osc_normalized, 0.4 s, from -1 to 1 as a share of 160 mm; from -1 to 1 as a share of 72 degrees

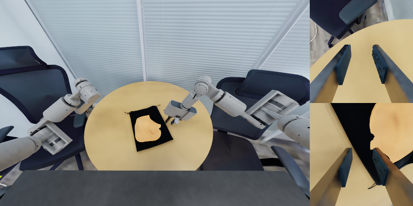R 445 -97 98, 10 33 -94, 8 94 34, 31. L 530 468 131, 27 41 -87, 92 -38 11, 33. Base. Camera 60 0 653, 72 0 -70, 0 -100 0

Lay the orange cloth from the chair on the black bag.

[-0.029, -0.455, 0.349, 0.000, 0.001, -0.004, 0.32, 0.000, 0.000, 0.000, 0.000, 0.000, 0.000, 0.33, 0.000, 0.000, 0.001]
